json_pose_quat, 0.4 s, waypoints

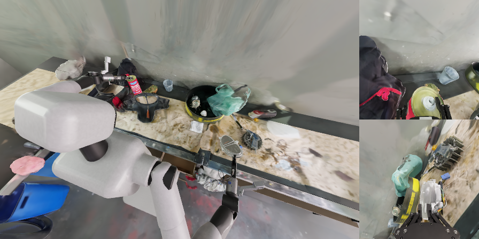R 257 -576 107, 99 -6 -16, -17 -37 -91, 10. L 651 401 184, 76 -46 -46, -33 -88 34, 63. Camera -21 -293 850, 50 16 -85, 31 -95 0
{"right": {"position": [0.257, -0.576, 0.107], "rotation": [0.344, -0.621, 0.441, -0.549], "gripper": 0.010}, "left": {"position": [0.651, 0.401, 0.184], "rotation": [0.235, 0.852, -0.065, 0.463], "gripper": 0.063}}

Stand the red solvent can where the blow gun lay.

{"right": {"position": [0.234, -0.583, 0.118], "rotation": [0.336, -0.637, 0.430, -0.545]}, "left": {"position": [0.650, 0.401, 0.216], "rotation": [0.235, 0.854, -0.065, 0.461], "gripper": 0.021}}
